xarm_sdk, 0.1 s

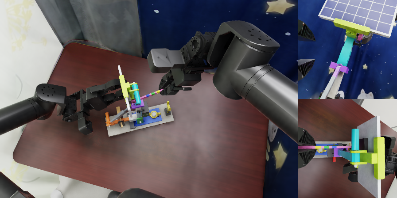R 428 39 321, -18 35 -92, 88 48 2, 5. L 451 177 219, 50 -82 29, -10 -38 -92, 34. Camera 148 14 969, 35 9 -93, 26 -97 0
right.set_servo_cartesian([428.4, 39.0, 320.6, 179.1, -23.2, 119.3])
right.set_gripper_position(44)
left.set_servo_cartesian([451.4, 176.8, 218.5, -72.7, -15.9, -153.5])
left.set_gripper_position(310)

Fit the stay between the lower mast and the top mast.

right.set_servo_cartesian([432.5, 41.9, 320.3, 179.1, -23.3, 119.4])
right.set_gripper_position(0)
left.set_servo_cartesian([451.4, 176.7, 218.7, -72.6, -15.9, -153.5])
left.set_gripper_position(311)
